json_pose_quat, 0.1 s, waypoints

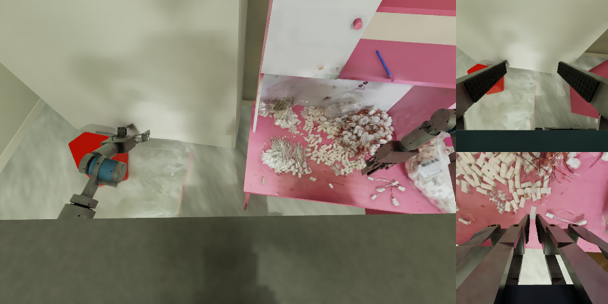R 381 -543 69, 1 -1 -100, -7 -100 1, 12. L 566 397 104, 73 1 -69, 2 -100 0, 92. Base. Camera 59 1 886, 46 1 -89, -1 -100 -2
{"right": {"position": [0.381, -0.543, 0.069], "rotation": [0.004, 0.999, -0.034, 0.004], "gripper": 0.012}, "left": {"position": [0.566, 0.397, 0.104], "rotation": [0.005, -0.918, -0.007, -0.397], "gripper": 0.092}, "base": [0.000, 0.000, 0.000]}

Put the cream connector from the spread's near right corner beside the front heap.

{"right": {"position": [0.361, -0.472, 0.079], "rotation": [0.001, 0.999, -0.038, 0.004], "gripper": 0.009}, "left": {"rotation": [0.006, -0.917, -0.007, -0.399]}, "base": [0.000, 0.000, 0.001]}
